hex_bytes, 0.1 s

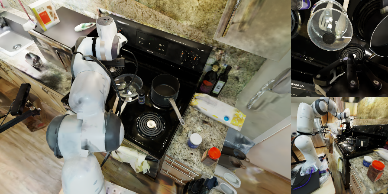R -185 724 724, -3 98 20, -100 -4 0, 0. Camera 990, 0 82 57, 100 1 0

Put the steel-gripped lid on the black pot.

8008008008008008008A7
